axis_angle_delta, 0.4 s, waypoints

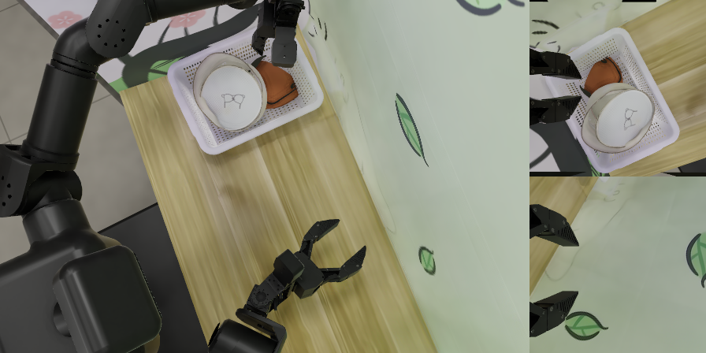R 493 -95 234, 93 17 -34, 26 -93 26, 75. L 528 376 223, -8 7 -99, -87 49 10, 29. Camera 316 -38 1243, 7 14 -99, 90 -44 0

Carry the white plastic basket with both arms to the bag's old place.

right position: 0.4 5.0 -1.2; rotation: -0.92 0.01 0.39 6.5; gripper: 6.3
left position: 0.1 0.2 -0.3; rotation: 0.29 0.00 -0.96 4.3; gripper: 2.9
